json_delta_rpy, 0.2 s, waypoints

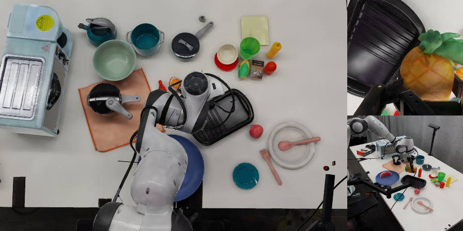R 637 -157 101, 11 -6 -99, 47 88 0, 70. Camera 302 -82 1384, 21 1 -98, 2 -100 0

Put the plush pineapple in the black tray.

{"arm": {"position": {"x": -6.9, "y": -13.5, "z": -1.4}, "rotation": {"roll": 0.3, "pitch": -0.3, "yaw": -1.8}, "grip": 0.34}}
